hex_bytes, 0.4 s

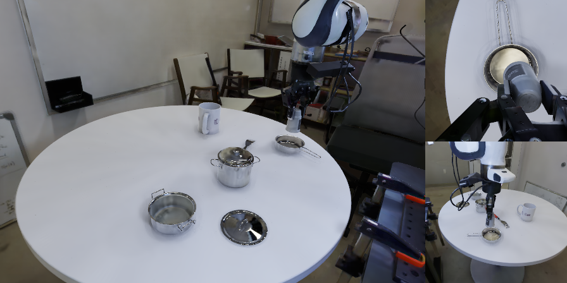R 277 287 755, 3 100 -1, -90 2 -43, 38. Camera 414, 2 46 89, 100 -5 0

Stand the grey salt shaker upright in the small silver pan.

7F07CE8BE800800800FE1
